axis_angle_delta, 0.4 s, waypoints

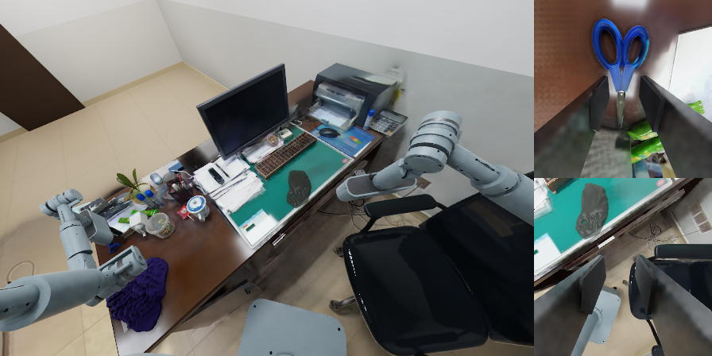R 597 -134 242, 32 11 -94, 33 -94 0, 36. L 364 843 5, 1 1 -100, 52 85 1, 38. Base. Head 14 54. Camera 261 12 777, 56 22 -80, 21 -97 -12

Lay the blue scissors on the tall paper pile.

right position: 0.0 0.0 0.0; gripper: 3.6
left position: 0.0 0.0 -1.0; rotation: -0.73 0.67 0.15 1.0; gripper: 3.8
head: -0.1 -0.2
